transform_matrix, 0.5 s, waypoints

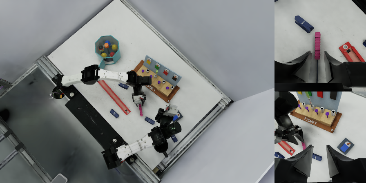R 340 -307 234, 67 55 -49, 55 -82 -16, 32. L 286 -169 58, -51 -73 -46, -82 57 0, 34. Camera 116 -321 1487, 15 16 -98, 72 -70 0
right matrix: 0.492 0.553 0.673 0.340 0.166 -0.818 0.551 -0.307 0.855 -0.159 -0.494 0.234; gripper: 0.032
left matrix: -0.266 -0.819 -0.509 0.286 -0.376 0.574 -0.727 -0.169 0.888 -0.002 -0.461 0.058; gripper: 0.034

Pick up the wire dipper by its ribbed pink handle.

right matrix: 0.492 0.553 0.673 0.341 0.166 -0.818 0.551 -0.307 0.855 -0.159 -0.494 0.234
left matrix: -0.263 -0.815 -0.517 0.286 -0.367 0.580 -0.728 -0.171 0.892 -0.002 -0.451 0.035; gripper: 0.035
